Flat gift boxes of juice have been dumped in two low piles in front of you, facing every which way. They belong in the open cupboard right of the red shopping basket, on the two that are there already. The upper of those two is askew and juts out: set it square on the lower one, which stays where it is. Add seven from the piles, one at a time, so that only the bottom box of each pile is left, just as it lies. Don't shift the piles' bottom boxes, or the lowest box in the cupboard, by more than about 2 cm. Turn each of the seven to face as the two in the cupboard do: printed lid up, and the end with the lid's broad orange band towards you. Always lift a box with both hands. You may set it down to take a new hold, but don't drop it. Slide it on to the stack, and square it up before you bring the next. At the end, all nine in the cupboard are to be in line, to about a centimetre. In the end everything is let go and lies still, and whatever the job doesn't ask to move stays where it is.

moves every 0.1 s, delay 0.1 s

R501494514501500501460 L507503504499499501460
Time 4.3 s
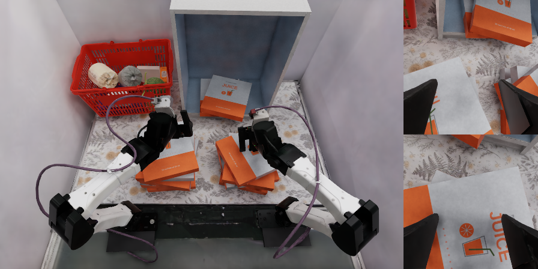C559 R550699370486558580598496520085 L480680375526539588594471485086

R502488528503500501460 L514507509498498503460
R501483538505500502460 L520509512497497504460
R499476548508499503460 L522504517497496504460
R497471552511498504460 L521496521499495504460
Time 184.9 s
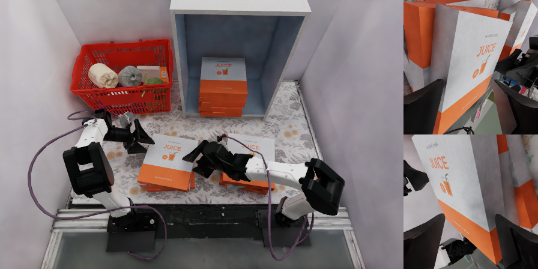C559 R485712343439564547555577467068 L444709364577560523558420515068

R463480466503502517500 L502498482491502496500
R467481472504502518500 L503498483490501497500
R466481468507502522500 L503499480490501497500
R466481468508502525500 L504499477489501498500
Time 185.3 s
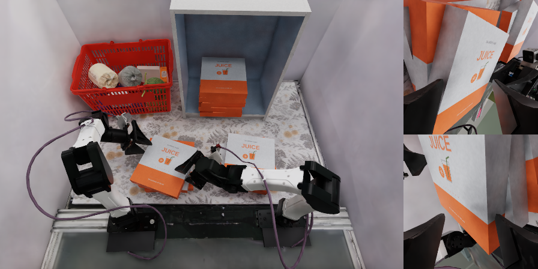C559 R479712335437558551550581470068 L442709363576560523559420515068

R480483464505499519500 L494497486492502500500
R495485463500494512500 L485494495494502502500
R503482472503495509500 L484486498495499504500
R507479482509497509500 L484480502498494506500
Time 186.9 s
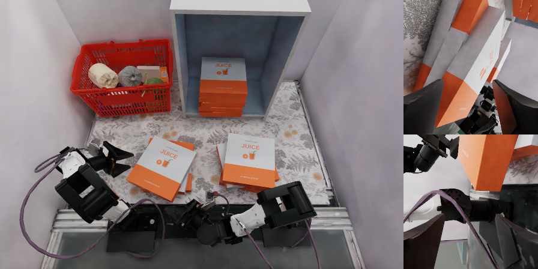C559 R470714301429514569522597503068 L424713349561548563530412538068

R491496494495508511500 L492509500517492492500
R493500495495506508500 L495504499516493492500
R494501496495505506500 L498500498515494493500
R492504494495505505500 L499501496513493491500
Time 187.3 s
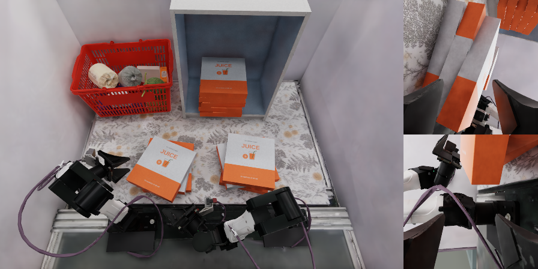C559 R468715300433512574515599498068 L422717347558534574518406529068

R494505494497503503500 L500501496509494492500
R496507495497502502500 L501499497509496494500
R498507498497502502500 L500499498509496495500
R497507498496502502500 L498500498510495495500
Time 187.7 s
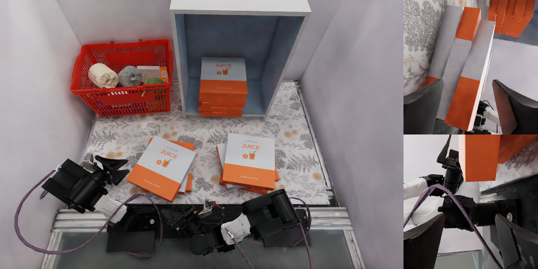C559 R467717300435512575512599494068 L420719346555526579513403522068

R497508499496502502500 L498501497510495495500
R496508499496502502500 L498501497510495495500
R496506499497501502500 L500499498508496496500
R496504499 L501496499506497497500
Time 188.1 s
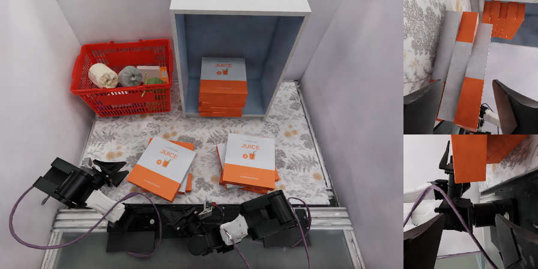C559 R467719300436514575510599491068 L418721345553519583509402517068

R497501499 L502494500504498499500
R497499499 L502494500503498498500
R497498499 L502495500502499497500
R497498498 L502495500501499496500
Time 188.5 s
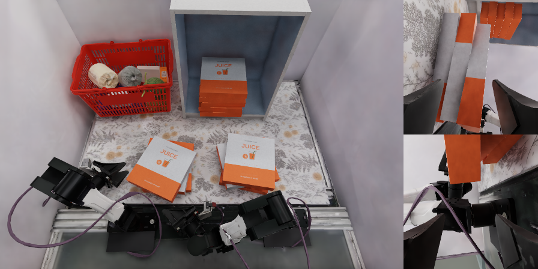C559 R467720300436514575510599490068 L418720345552516584510401513068

R497499499 L502496500500499496500
R497499499 L501498501
hold
hold
